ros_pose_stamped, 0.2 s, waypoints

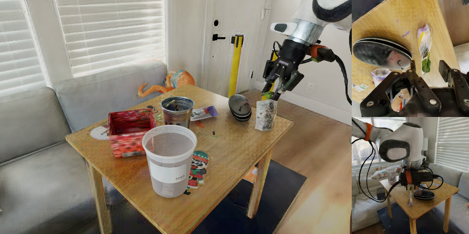R 453 -118 125, 19 26 -95, -78 62 1, 46. Camera 328 590 435, 49 -70 -52, -82 -57 0
pose: {position: {x: 0.4527, y: -0.1181, z: 0.1246}, orientation: {x: -0.428, y: 0.889, z: 0.076, w: 0.145}}
gripper: {position: 0.0459}

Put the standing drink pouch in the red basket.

pose: {position: {x: 0.4536, y: -0.1183, z: 0.1224}, orientation: {x: -0.428, y: 0.889, z: 0.073, w: 0.147}}
gripper: {position: 0.0465}
